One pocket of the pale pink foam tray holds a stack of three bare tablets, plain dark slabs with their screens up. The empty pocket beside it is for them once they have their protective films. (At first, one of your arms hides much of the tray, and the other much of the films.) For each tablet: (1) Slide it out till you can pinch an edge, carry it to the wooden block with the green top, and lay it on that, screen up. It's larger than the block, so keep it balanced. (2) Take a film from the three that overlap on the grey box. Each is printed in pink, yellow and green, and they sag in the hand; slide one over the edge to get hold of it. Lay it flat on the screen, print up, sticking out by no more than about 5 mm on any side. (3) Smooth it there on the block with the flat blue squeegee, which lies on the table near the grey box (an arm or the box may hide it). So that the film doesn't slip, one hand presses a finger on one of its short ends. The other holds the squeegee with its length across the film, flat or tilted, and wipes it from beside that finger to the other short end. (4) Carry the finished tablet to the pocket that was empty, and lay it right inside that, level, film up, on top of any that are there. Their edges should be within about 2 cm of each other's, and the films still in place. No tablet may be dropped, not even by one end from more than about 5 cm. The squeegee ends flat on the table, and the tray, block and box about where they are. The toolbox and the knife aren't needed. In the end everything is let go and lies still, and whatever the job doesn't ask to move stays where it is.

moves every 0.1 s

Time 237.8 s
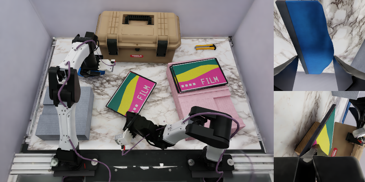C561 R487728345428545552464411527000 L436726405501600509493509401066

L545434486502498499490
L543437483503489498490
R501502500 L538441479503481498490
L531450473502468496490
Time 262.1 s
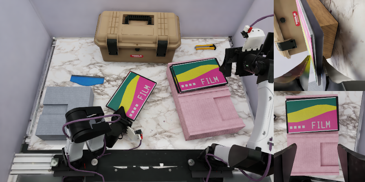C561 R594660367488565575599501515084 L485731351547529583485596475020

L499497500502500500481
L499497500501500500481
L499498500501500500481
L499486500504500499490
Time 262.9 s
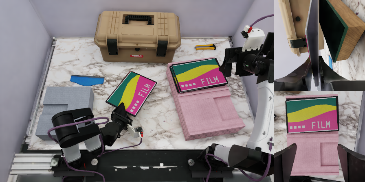C561 R594660367488565575599501515084 L486720352550518585492598484011

L496464499509499498490
L499462500510499495490
L500463501510499493490
L500468501509499492490
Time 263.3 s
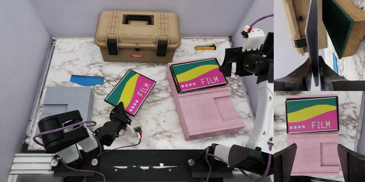C561 R594660367488565575599501515084 L485717352550519585486598486011

L500472501508498492490
L501472501508498491490
L501471501508498490490
L501471501508498490490
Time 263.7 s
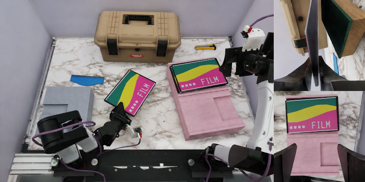C561 R594660367488565575599501515084 L485717352549520585485598486011

L501470502508498489490
L500471502508498489490
L500474502507498490490
L500479502505498491490
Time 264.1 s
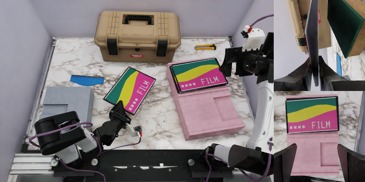C561 R594660367488565575599501515084 L484714352549515586488599489011

L501485501504499493490
L502490500502500495490
L503495500501501497490
L503499500
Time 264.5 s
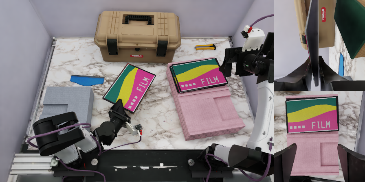C561 R594660367488565575599501515084 L484710352548509587494600493011

L503501500
L503502500
L503502500
L502502500
L502502500
L502502500
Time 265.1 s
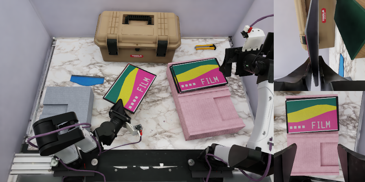C561 R594660367488565575599501515084 L485710352549509587494600493011

L502502500
hold
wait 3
L500496501
L501490501501500500490
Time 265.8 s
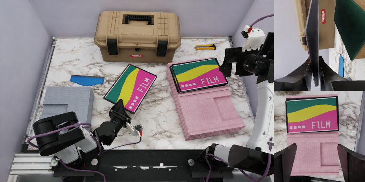C561 R594660367488565575599501515084 L485710352550510586494600492011

L502474503502500499490
L504459505504500497490
L511452508505502497490
L517453511505505498490
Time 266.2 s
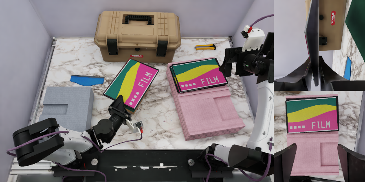C561 R594660367488565575599501515084 L486698353551502586502600497011

L530470514503510503490
L541486514501516507490
L555496514500522507490
L566500514500528506490
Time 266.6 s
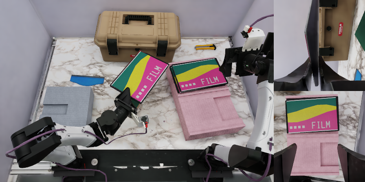C561 R594660367488565575599501515084 L496693358560502580500600498011

L571499515501530504490
L572494516502531502490
L570487518503530499490
L569482520504529498490
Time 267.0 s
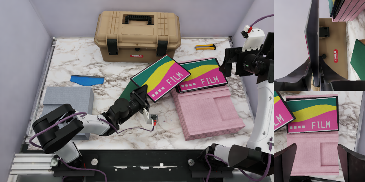C561 R594660367488565575599501515084 L516697364579508561494600494011

L565480523504527497490
L562481525504526497490
L559483527504524497490
L557485530504523498490
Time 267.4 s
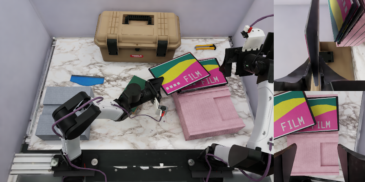C561 R594660367488565575599501515084 L534696373590506543495600495011

L556485531504522498490
L555485531504522499490
L550486529504521499490
L546488526503520500490
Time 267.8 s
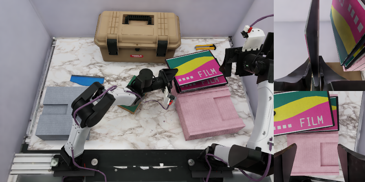C561 R594660367488565575599501515084 L551696384596505526496600497011

L533497518502516503490
L522506511501512507490
L510511503500507508490
L504513501500505509490
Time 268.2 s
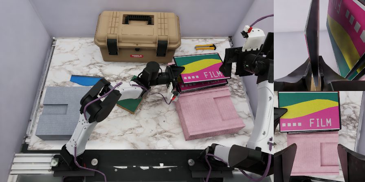C561 R594660367488565575599501515084 L558701388598510516490599496011

L501505501501503506490
L501496502503502503490
L501488502504502500490
L501487502503502500490
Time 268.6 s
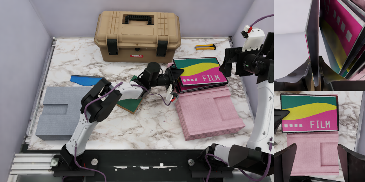C561 R594660367488565575599501515084 L558704388598515515486599496011

L501487502502502500490
L501487502
L501487502
L501487502
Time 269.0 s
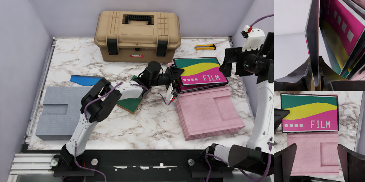C561 R594660367488565575599501515084 L558704388598516514485599496011

L500488501
L499489501
L499490500502500498490
L500491500502500498490
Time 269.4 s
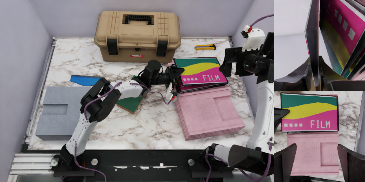C561 R594660367488565575599501515084 L558704388598516513484599496011

L500491500
L500491500
L500491500
L500491500
L500491500
L500491500
L500492500
L500492500
L500493500
L500494500
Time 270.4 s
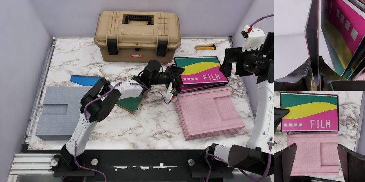C561 R594660367488565575599501515084 L558703388598515514485599497011

L500495499
L500496499
L500497499
hold
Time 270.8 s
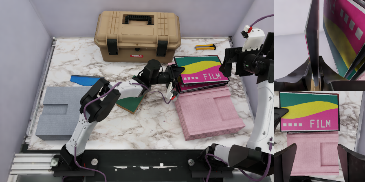C561 R594660367488565575599501515084 L558701388598514514486599498011

hold
L500504500
L500504500
L500504500
L499507499
L499509498500501499490
L499512498
L499516498
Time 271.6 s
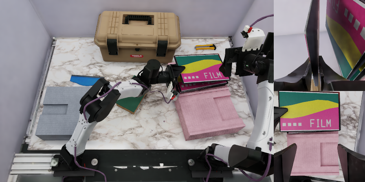C561 R594660367488565575599501515084 L558699389598512514488599500011

L498522498
L498529498497500502490
L498533498496500503490
L497536498495500504508
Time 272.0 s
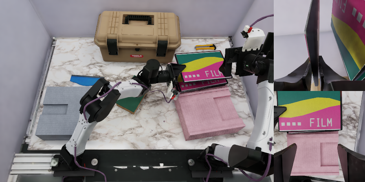C561 R594660367488565575599501515084 L558696389599508514491600503011

L497538498494500505500
L497540498494500506514
L497541498493500507500
L496544498492500511508
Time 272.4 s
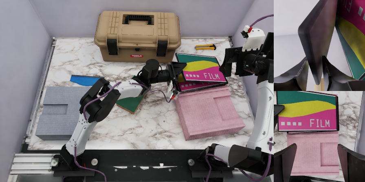C561 R594660367488565575599501515084 L558694389599505514494600506025

L496549498490500517500
L496551498489499521507
L496550498488499525507
L496543497489499525513
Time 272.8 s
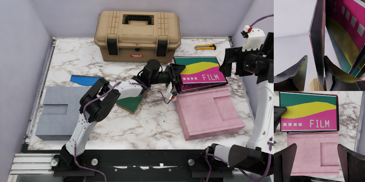C561 R594660367488565575599501515084 L558700389598514514486599504031

L497531497490499523508
L497520497493500518507
L496517496493499515500
L495518496493499512500
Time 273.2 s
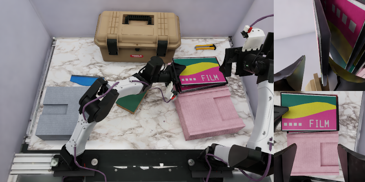C561 R594660367488565575599501515084 L558703389596526514474597501040

L496520495493499511500
L496520496493499510500
L496518496493499509500
L496516497494499508500
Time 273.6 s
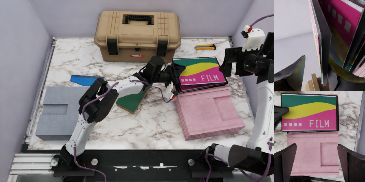C561 R594660367488565575599501515084 L557704389595529514471596500040

L496515496494499507500
L496514497495500506500
L497511497495500505500
L498508497496500503500
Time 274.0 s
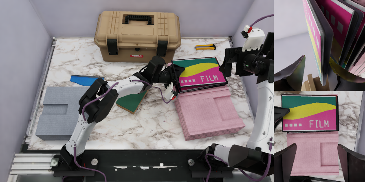C561 R594660367488565575599501515084 L557706389593533514467594497040

L499506497498500502500
L499504498
L499503499
L499502499
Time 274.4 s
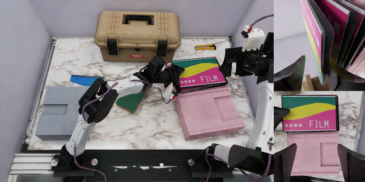C561 R594660367488565575599501515084 L556707389593535513465594496040

hold
hold
hold
L499502499
L500503499
L500503499
L500503499
L500503499
L500503499
L500502500
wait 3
L497500500
L494500499
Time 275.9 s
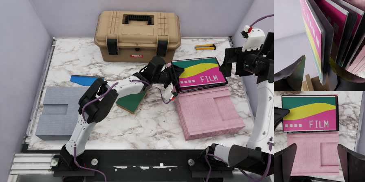C561 R594660367488565575599501515084 L556707388593535513465594496040

L485500498
L478498496
L471494496
L466492499
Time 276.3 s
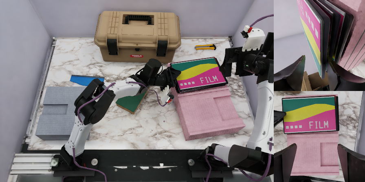C561 R594660367488565575599501515084 L551709385592536513464593495040

L461481500500501503500
L458470499499501507500
L457465495497502511500
L455476489492502516500
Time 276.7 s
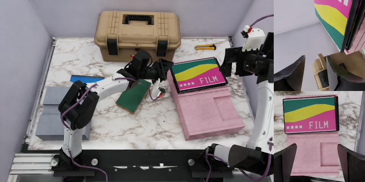C561 R594660367488565575599501515084 L541693387593533517466594502040

L467501490489502516500
L478520492488501515500
L487535493487501513500
L492540495487501511500
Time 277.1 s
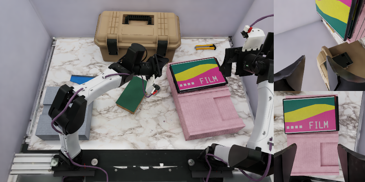C561 R594660367488565575599501515084 L533684385590540516459591502040

L494534497489501509500
L495530499490501508500
L496529499490500507500
L496527500490500506500
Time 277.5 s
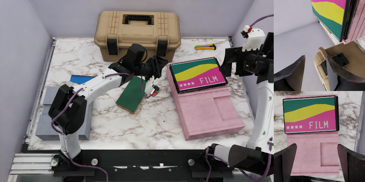C561 R594660367488565575599501515084 L533686384589542515457590501040

L497526500491500506500
L497524500492500505500
L498522500494500504500
L499515498496500503500
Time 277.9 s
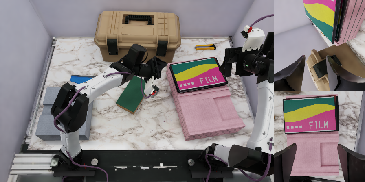C561 R594660367488565575599501515084 L532691385587547513453588495040

L499506498
hold
hold
hold
L501498499
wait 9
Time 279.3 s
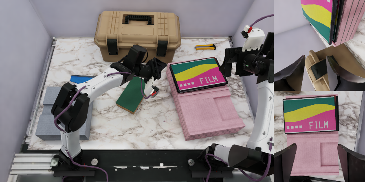C561 R594660367488565575599501515084 L532692385587548512453588494040

hold
hold
hold
hold
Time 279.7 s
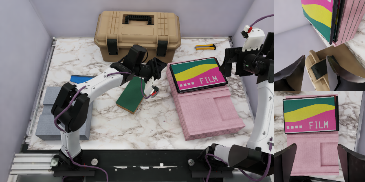C561 R594660367488565575599501515084 L532692385587548512453588494040

hold
hold
hold
hold
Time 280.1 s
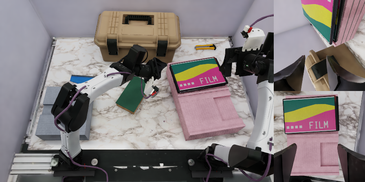C561 R594660367488565575599501515084 L532692385587548512453588494040

done
